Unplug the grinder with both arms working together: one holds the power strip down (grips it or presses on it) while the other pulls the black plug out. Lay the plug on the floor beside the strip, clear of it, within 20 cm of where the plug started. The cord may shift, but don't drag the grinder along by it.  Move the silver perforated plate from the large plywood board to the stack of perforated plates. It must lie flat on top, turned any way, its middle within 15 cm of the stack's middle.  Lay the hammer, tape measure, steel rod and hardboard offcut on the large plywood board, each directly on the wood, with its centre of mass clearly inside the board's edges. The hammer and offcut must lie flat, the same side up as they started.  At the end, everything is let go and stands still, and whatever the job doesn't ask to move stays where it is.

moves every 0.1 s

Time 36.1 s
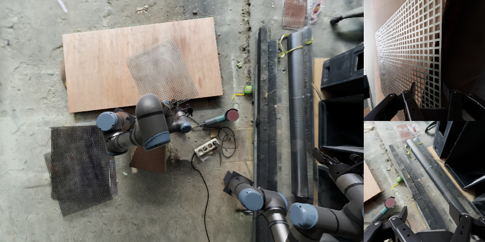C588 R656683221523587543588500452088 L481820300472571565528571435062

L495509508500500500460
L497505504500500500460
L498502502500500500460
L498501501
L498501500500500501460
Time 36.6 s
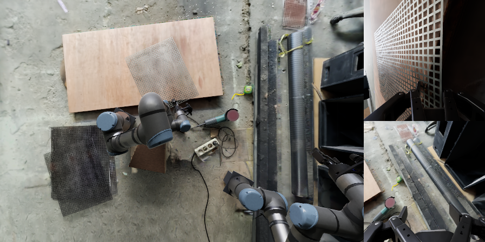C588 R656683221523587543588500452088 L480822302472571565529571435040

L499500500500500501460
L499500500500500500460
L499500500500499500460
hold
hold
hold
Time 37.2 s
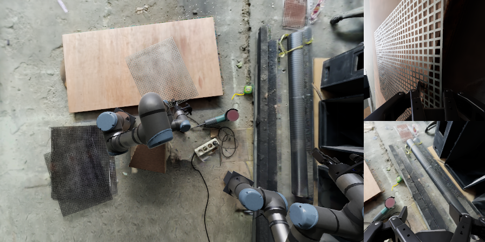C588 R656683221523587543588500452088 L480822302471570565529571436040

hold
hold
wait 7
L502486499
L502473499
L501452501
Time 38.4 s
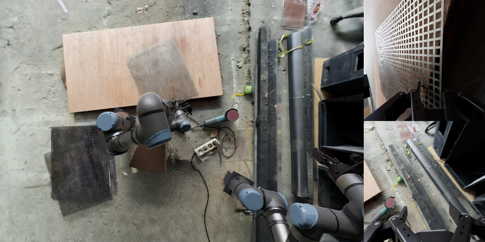C588 R656683221523587543588500452088 L480819302471570565529571436039

L500437502
L499419506500501500462
L497406509500501500464
L494397514500501500466
L492392518500501500469
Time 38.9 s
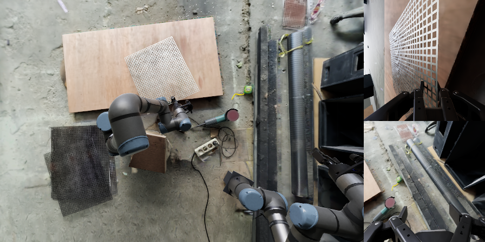C588 R656683221523587543588500452088 L479795304471571565529571436026

L489391523500501500472
L487391528500501500475
L484393534500500500478
L483394539500500500480
L480396545500500500483
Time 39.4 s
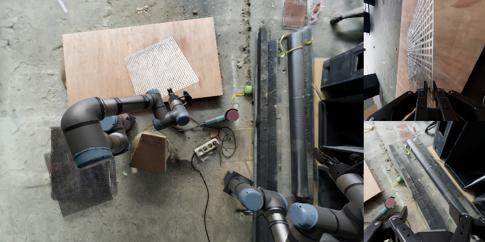C588 R656683221523587543588500452088 L475763313471571564528571435014

L478398549499500499485
L476402554496501498487
L474405557493501496490
L473407560489501494491
L473408561485501493493
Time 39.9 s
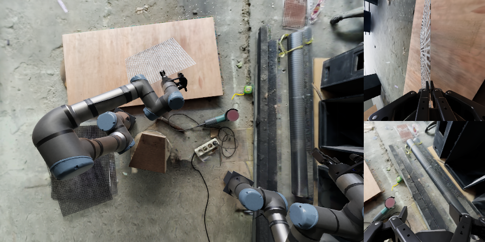C588 R656683221523587543588500452088 L468735329473575560530566431005

L477408552485501493494
L481409542487501494495
L487418528491501495500
L491427518495500497500
L495447510497500498496
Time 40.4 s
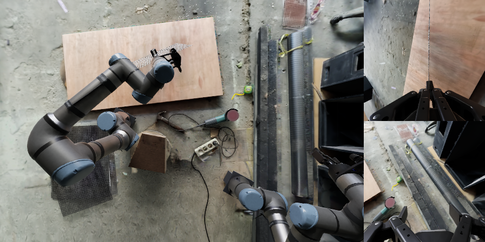C588 R656683221523587543588500452088 L463710341477584550533555423004

L497465505
L499479503
L500488502
L501493501
L501495501
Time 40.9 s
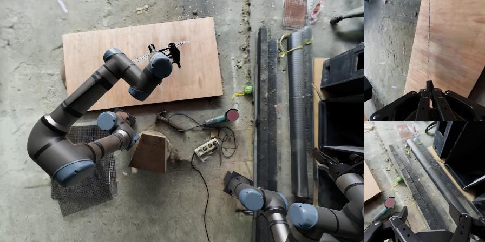C588 R656683221523587543588500452088 L462704341478584549534554423004

L501496501
L500498501
hold
hold
hold
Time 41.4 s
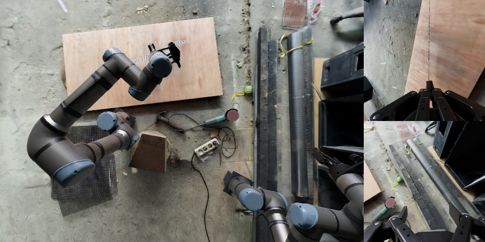C588 R656683221523587543588500452088 L462703342478584549534554423004

hold
hold
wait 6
L484499506500496500496
L467499511500492500496
L439498521500485500496
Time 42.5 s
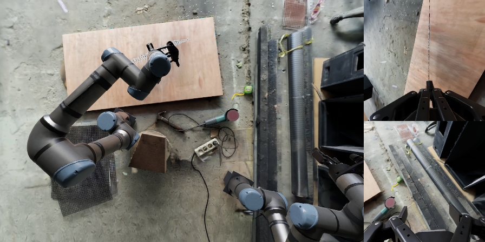C588 R656683221523587543588500452088 L459703343476584549536554424004

L417497529500479500496
L397497535500474500496
L384496539500471500496
L376497537500468499496
L370497535500467499496
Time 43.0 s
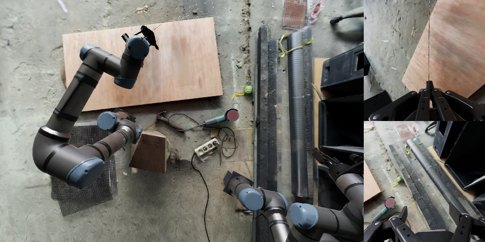C588 R656683221523587543588500452088 L429702354464584541555554437004

L367497527500466499496
L365497520500466499496
L363497510500466500496
L363498501500466500496
L363499490500465500496
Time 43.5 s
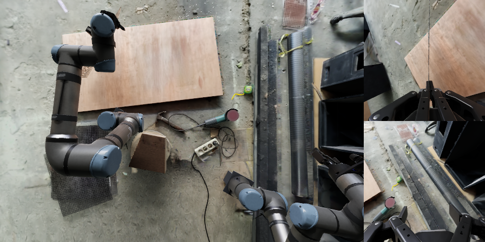C588 R656683221523587543588500452088 L388701360453584526574554460004

L364499481500465500496
L366500471500465500496
L367500463500465500496
L371500452500465500496
L374500444500465499496
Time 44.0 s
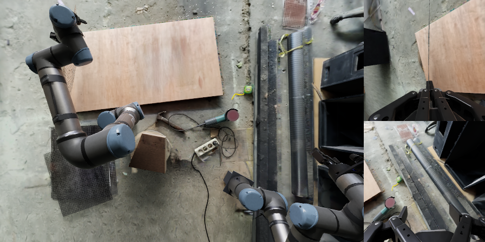C588 R656683221523587543588500452088 L347701352446584507583554489004

L379500433500466499496
L384500426500466500496
L390500417500466500496
L396500410500466500496
L403500402500466500496
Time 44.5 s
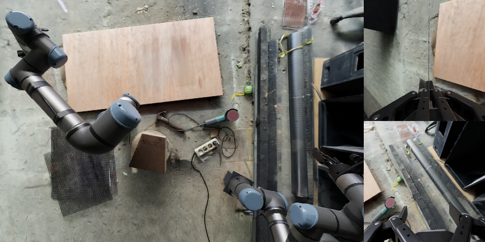C588 R656683221523587543588500452088 L312701329448584487582554520004

L409500397500466500496
L418500390501466500496
L424500385501467500496
L434499379501467500496
L441499375500467500496
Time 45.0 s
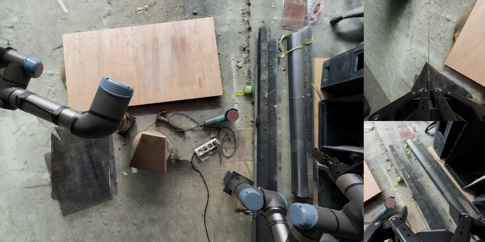C588 R656683221523587543588500452088 L287702296456584470570554547004

L451499371500468500496
L459499368500468500496
L469500366500469500496
L476501364500469500496
L486503365500469501496
